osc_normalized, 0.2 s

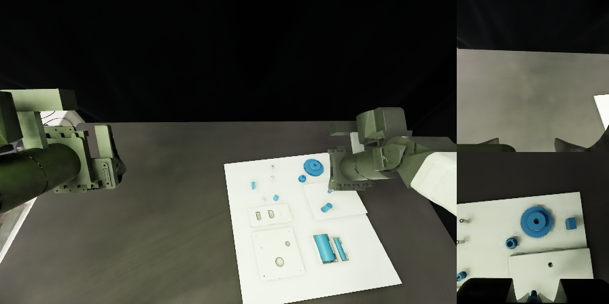R 334 -273 92, 40 -2 -92, -3 -100 1, 10. L 333 245 234, 74 -1 -67, -1 -100 0, 72. Camera 142 13 564, 56 -3 -83, -5 -100 0

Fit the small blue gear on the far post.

[-0.119, 0.134, 0.001, -0.011, 0.068, 0.140, 1.00, 0.000, 0.000, 0.000, 0.000, 0.000, 0.000, -0.95]
